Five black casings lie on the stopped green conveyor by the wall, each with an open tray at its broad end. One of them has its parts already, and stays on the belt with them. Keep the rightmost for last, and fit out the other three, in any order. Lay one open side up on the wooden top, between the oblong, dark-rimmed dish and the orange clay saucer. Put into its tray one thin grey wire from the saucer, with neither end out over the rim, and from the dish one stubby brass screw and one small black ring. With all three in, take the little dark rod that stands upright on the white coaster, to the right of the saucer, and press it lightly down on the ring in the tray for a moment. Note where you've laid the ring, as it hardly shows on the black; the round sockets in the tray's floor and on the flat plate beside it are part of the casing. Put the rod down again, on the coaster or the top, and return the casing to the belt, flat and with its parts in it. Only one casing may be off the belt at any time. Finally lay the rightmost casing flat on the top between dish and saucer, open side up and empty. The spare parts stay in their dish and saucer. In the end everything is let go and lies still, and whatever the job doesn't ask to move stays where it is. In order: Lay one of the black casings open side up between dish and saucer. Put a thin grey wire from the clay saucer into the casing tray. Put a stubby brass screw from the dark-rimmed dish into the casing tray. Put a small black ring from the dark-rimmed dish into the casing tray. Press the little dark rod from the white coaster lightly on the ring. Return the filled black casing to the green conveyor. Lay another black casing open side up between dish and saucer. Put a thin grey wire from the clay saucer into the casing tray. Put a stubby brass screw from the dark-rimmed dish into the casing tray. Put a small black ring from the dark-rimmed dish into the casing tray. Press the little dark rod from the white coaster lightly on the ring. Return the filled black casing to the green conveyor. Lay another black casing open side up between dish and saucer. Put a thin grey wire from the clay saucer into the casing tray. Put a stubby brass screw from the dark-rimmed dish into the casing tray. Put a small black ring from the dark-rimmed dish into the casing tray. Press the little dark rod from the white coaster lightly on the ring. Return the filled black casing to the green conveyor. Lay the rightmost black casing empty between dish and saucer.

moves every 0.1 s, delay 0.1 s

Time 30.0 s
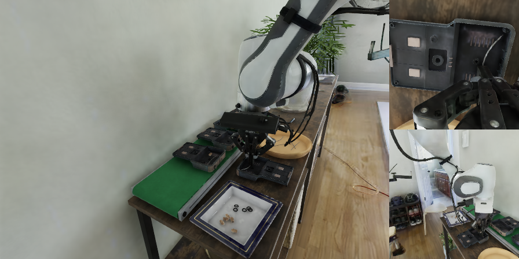C525 R537597386500600500413500549001e595453321

R501499498
R501498499
R501498499
R501498499
R501498499500500500514
R501498499500500500511
R501488499500500500510
R501477499
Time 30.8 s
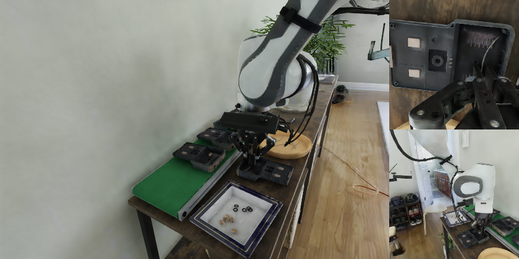C525 R536596386500600500413500549012e595453321

R502472497
R504470495
R502479480
R500488466500500497500
R492495443500501496500
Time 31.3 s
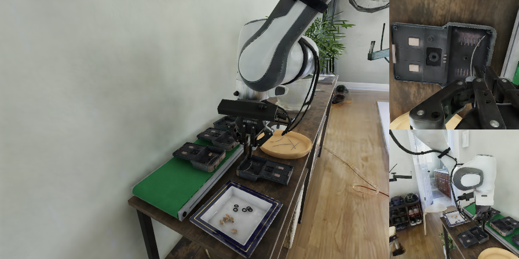C525 R534589386497600500412497548012e598450319

R486499426500501496500
R481499416501501497500
R480498414502501498500
R480498416
R481498420502502499500
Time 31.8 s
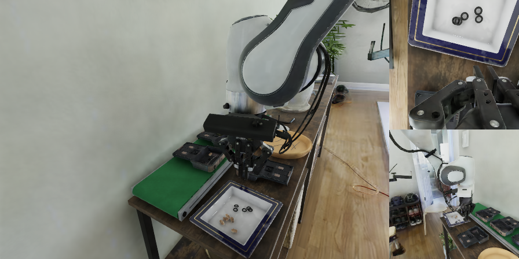C525 R524588357499600498412500547012e598446309

R485499434502502499500
R488500447502502499500
R494507469503502499500
R499513485503502500500
R503512497503502500500
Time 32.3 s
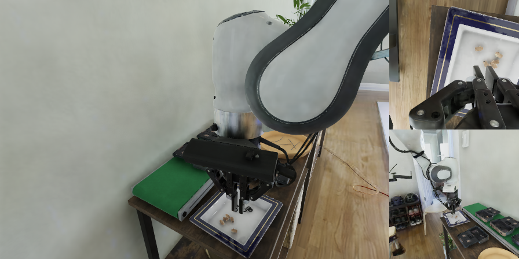C525 R517588333500600498412501547012e597445301

R503511502503502499500
R502508503
R501506503
R500505503
R500505503
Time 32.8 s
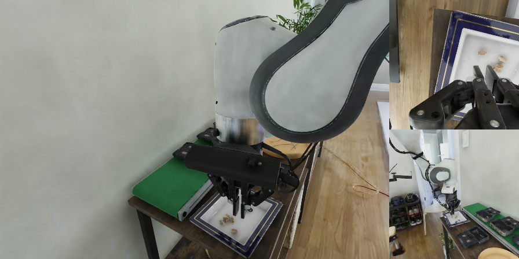C525 R517590332500600498412501548012e597445300

R500505503
R500504502
R500503501
hold
hold
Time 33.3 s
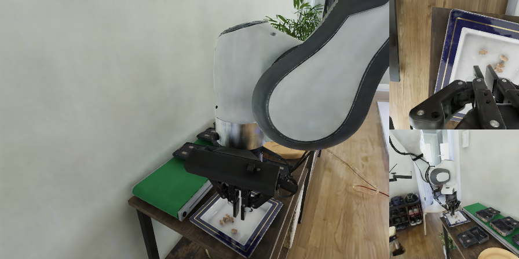C525 R518591332500600500413500549012e596446300

R500499501
hold
hold
hold
hold
R493502493499500500512
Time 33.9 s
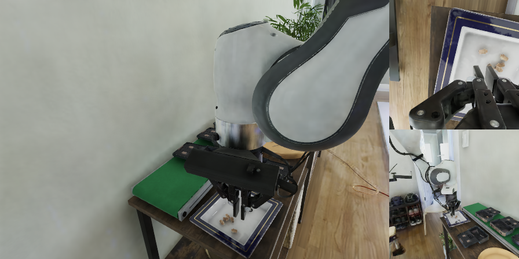C525 R518591332500600501413500549012e596446300

R487506486499500500512
R487506487499500500510
R490506489
R493506494
R496506497
